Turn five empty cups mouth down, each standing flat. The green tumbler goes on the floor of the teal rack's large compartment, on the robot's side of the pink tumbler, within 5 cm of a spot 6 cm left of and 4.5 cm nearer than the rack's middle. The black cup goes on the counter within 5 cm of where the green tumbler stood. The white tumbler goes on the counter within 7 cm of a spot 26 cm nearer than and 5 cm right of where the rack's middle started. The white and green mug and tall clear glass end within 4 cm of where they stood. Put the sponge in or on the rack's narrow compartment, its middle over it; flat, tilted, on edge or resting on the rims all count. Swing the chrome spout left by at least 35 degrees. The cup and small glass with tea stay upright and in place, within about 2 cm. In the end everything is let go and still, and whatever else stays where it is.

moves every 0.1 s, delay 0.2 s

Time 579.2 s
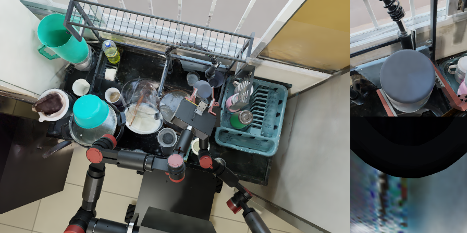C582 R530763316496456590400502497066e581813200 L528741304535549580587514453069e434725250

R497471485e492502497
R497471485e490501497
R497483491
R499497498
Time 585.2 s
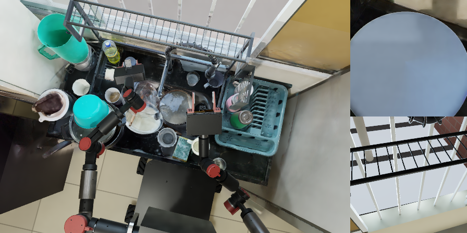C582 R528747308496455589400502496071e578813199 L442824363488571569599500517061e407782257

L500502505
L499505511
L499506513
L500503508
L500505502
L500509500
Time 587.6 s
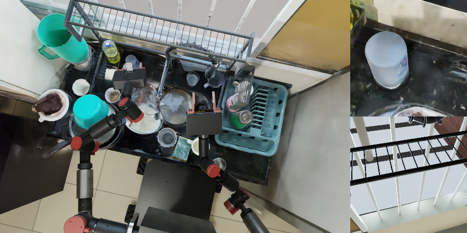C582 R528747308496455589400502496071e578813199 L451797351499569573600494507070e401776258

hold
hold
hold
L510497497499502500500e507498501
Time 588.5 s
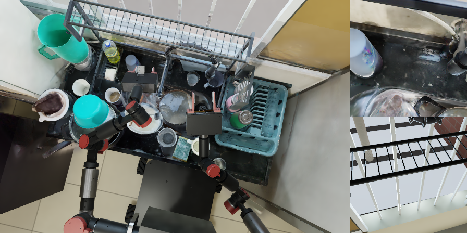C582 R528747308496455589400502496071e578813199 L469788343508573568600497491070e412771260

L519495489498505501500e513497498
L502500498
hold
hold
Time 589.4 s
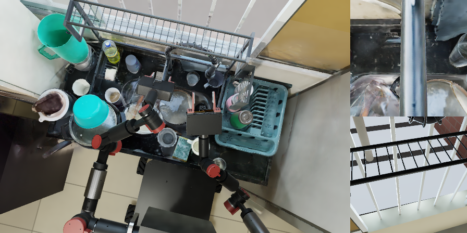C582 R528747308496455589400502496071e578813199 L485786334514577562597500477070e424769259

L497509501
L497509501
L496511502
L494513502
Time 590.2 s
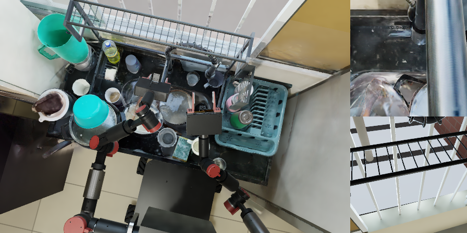C582 R528747308496455589400502496071e578813199 L481795335515577562597500477070e419776258

L489500508500507500500
L488500509500507500500
L489500508500507499500
L490500509500507499500
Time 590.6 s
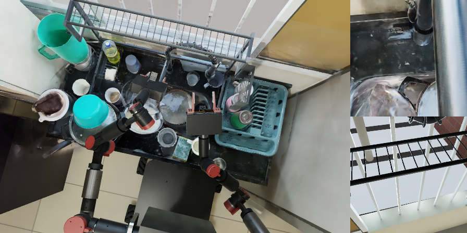C582 R528747308496455589400502496071e578813199 L478796338521577560594501467070e415777259

L491500511500508500500
L491499511500508500500
L491499511500508500500
L494500508500505499500
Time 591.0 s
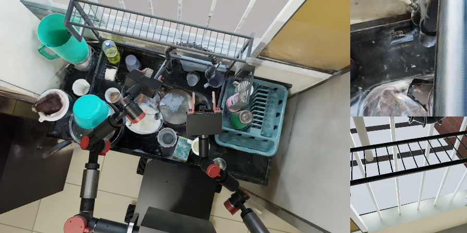C582 R528747308496455589400502496071e578813199 L474796342528577557589501455070e410777259

L495500509500505499500
L495499512500508500500
L494499513500508500500
L495499513500508499500
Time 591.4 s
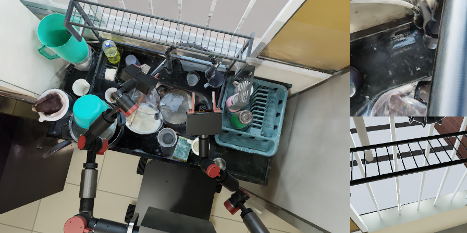C582 R528747308496455589400502496071e578813199 L471797346534577554584501445070e407776259

L497499508500504499500
L502481497
L505464490
L502462484
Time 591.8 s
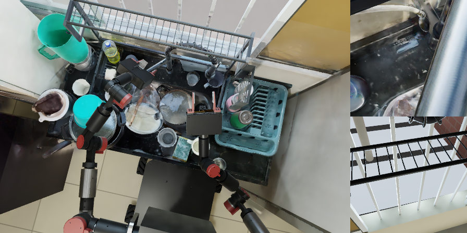C582 R528747308496455589400502496071e578813199 L469796349539577550579500439070e407772260

L497470478
L495474477
L495474477
L497485487
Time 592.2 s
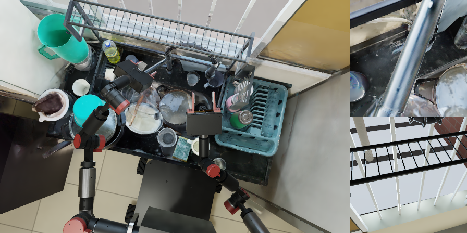C582 R528747308496455589400502496071e578813199 L470781342539577551579500439070e406767260

L499497498
hold
hold
hold
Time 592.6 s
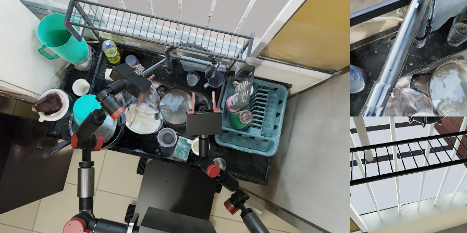C582 R528747308496455589400502496071e578813199 L469775337539576551579500439070e404765261

hold
R499503500499499501500e500501499
R498511498498496505500e501505495
R496522495496492510500e503511490
R494532492493488515500e505516485
R492539489491486519500e506519481
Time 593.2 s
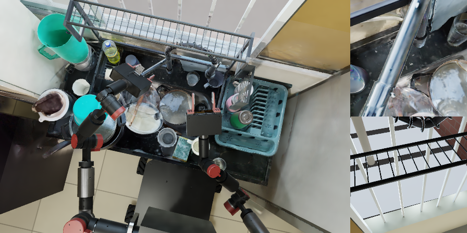C582 R528750307494457590400496492071e579815197 L469775337539576551579500439070e404765261

R490546485489484523500e507522475
R488549479488482527500e508524471
R487551473486481530500e509524466
R486550469484481532500e509523463
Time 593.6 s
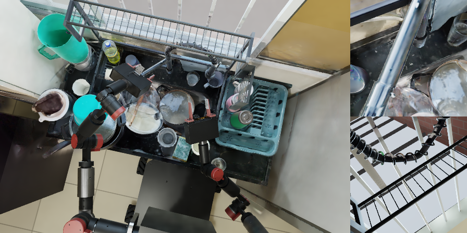C582 R524768302485467593411462473071e581823188 L469775337539576551579500439070e404765261

R485546464484481534500e509522461
R485542461483482533500e508519459
R486537458483484533500e508517459
R487531457483485534500e508514459
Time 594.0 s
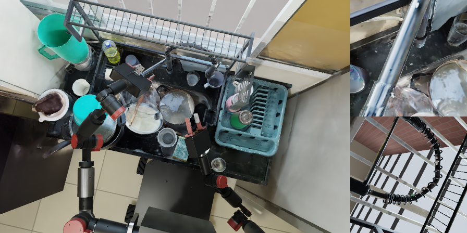C582 R518788288471479593451419467071e585832173 L469775337539576551579500439070e404765261

R489525459484486531500e507511461
R491519462485488528500e506508464
R492514466487490524500e505505469
R495509472489492520500e504503475
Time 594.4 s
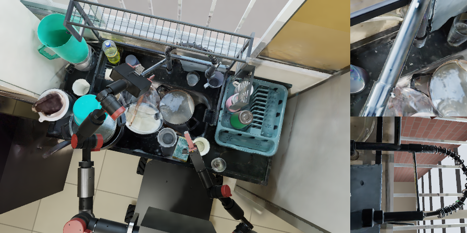C582 R513800270460485590503401485071e589838156 L469775337539576551579500439070e404765261

R496506479491494515500e503502482
R498503489495497508500e501501490
R499501496499499503500e500500496
hold
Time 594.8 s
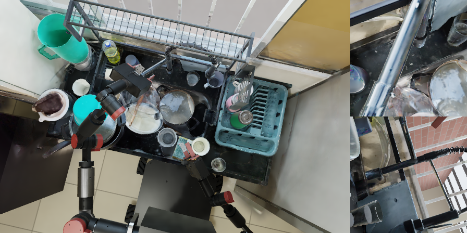C582 R510803260454487588529404501071e590839147 L469775337539576551579500439070e404765261

hold
hold
hold
R500502500498500501500e500500500
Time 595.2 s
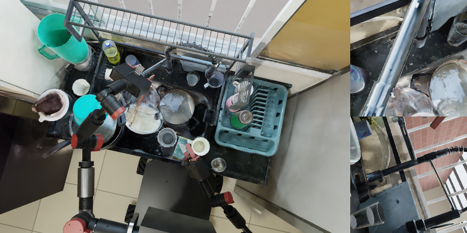C582 R510803259454486588531405502071e590839146 L469775337539576551579500439070e404765261

R498508501494500505500e498500499
R496515502490499510500e495500498
R494523503486499514500e493500496
R493528503482499518500e491500495
R491533502479499521500e489499494
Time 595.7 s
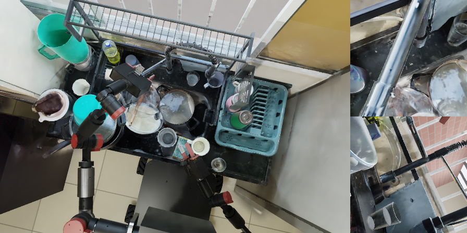C582 R509808259454491588541410513071e589839145 L469775337539576551579500439070e404765261

R490536500478500523500e488499494
R489538498476502524500e488499494
R489537497476502524500e488499495
R489536496477503523500e488498495
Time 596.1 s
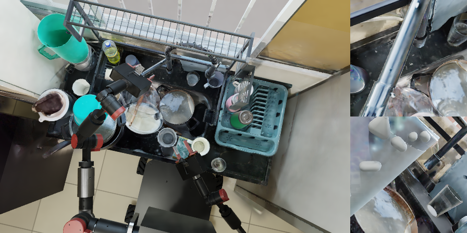C582 R505823260454505589567437539071e585839143 L469775337539576551579500439070e404765261

R489534495478504521500e489498495
R489528494480504521500e488498496
R500500500500500500500
R500500500500500500500
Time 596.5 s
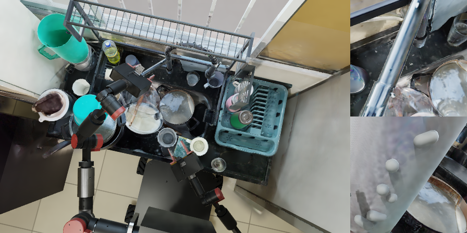C582 R500831258453514587579464549071e580839142 L469775337539576551579500439070e404765261

R500513499495500500500
R500503500
R500498501
Re491499492
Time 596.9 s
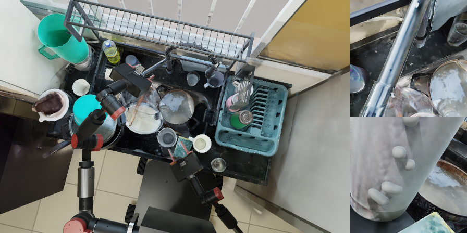C582 R500836258454520586580468550071e581839142 L469775337539576551579500439070e404765261

Re491499492
hold
hold
hold
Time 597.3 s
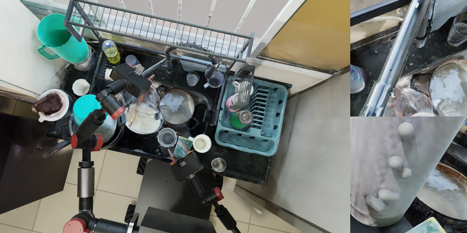C582 R500835258453519586580468550071e580838141 L469775337539576551579500439070e404765261

hold
hold
hold
hold
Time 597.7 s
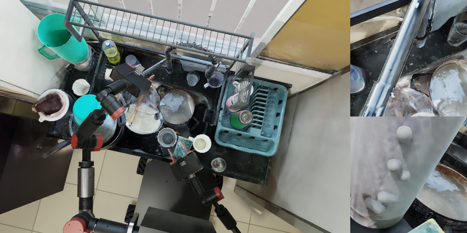C582 R500835258453519586580468550071e580838141 L469775337539576551579500439070e404765261

R499506499495502504500e496499498
R495521495484505512500e489498496
R492531492478507518500e485497495
R494525493482506515500e488497496
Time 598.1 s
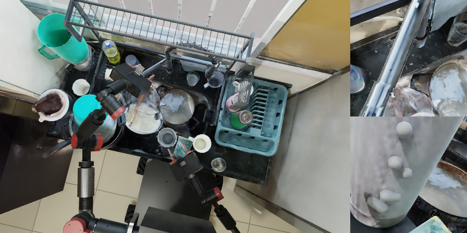C582 R500837258454522586583476550071e578838141 L469775337539576551579500439070e404765261

R498511497492503506500e495499498
hold
hold
hold
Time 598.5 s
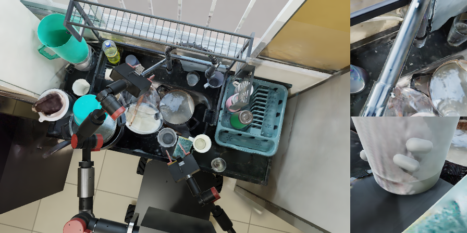C582 R498846255456532584588500547071e574837140 L469775337539576551579500439070e404765261

hold
R496502504
R492504509
R494503506
R495501508
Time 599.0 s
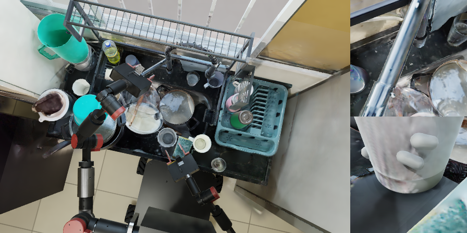C582 R496847256456533583588500547071e574837140 L469775337539576551579500439070e404765261

R494503511
R494503512
R494503512
R494503512
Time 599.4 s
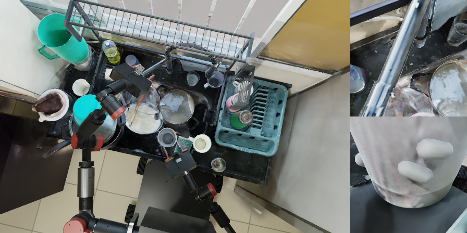C582 R494848260456533583588500547071e571836144 L469775337539576551579500439070e404765261

R495502510
R498501505
hold
R500500500500500500460
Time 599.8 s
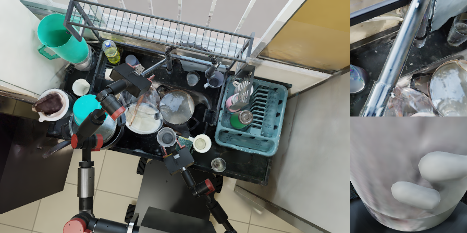C582 R492850264456533583588500547071e569836148 L469775337539576551579500439070e404765261

R500500500500500500460
R500500501500500500460
R500500500500500500460
R500500500500500500460
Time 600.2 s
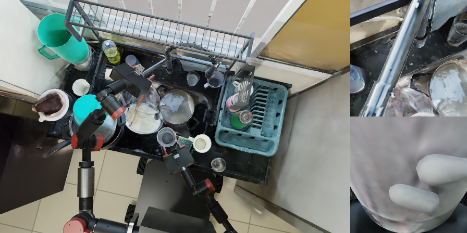C582 R492850264456533583588500547070e569835148 L469775337539576551579500439070e404765261

R500494500
R500488500
R507469498508499504490
R514451495515499508490
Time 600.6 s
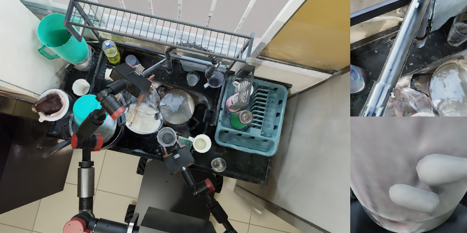C582 R492849264456534583588500547070e570836148 L469775337539576551579500439070e404765261

R516449493516499508490e515505484
R516448493516499508490
R516447493516499509490
R516448494516499509490
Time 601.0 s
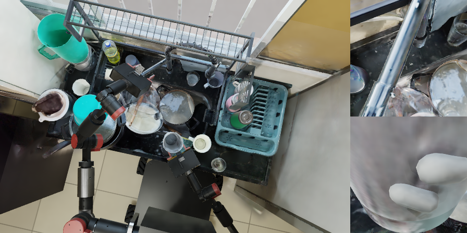C582 R497829263453511587588500548069e575837144 L469775337539576551579500439070e404765261

R517447494516499509490
R516448493516499508490
R516446493517499509490
R517446493516499509490
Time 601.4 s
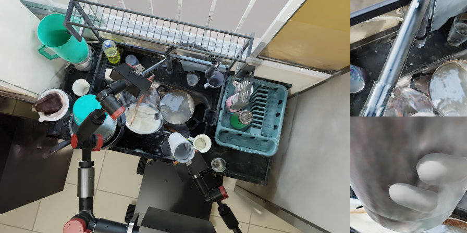C582 R504806260452484586587500549069e580838141 L469775337539576551579500439070e404765261

R516448493516500509490
R516448493516500509490
R510470496509499505490
R503492500
